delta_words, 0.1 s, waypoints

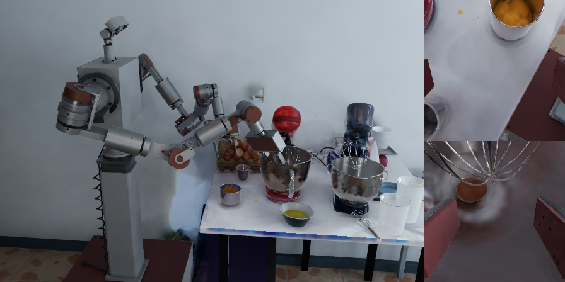R 279 695 1658, 51 84 19, 67 -25 -70, 54. L 66 704 1771, 18 88 -43, -92 0 -39, 82. Camera 886, 0 34 94, 100 0 0

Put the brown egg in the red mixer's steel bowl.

R left 4 up 19 near 5 cw 1 tipleft 1 close 3 L right 0 tipaway 0 close 1
